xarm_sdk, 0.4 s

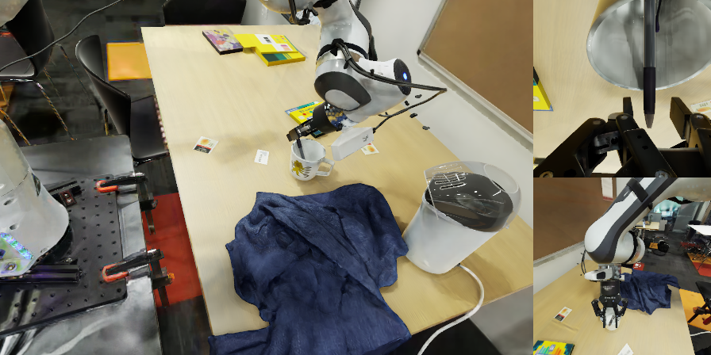R 621 138 110, -20 56 -80, -95 -32 1, 40. Camera 222 -447 653, 34 60 -72, 92 -37 13
arm.set_servo_cartesian([621.1, 138.3, 109.8, 179.0, 36.6, -71.7])
arm.set_gripper_position(386)

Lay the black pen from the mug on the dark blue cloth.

arm.set_servo_cartesian([622.4, 139.7, 108.0, 179.8, 36.0, -71.8])
arm.set_gripper_position(0)
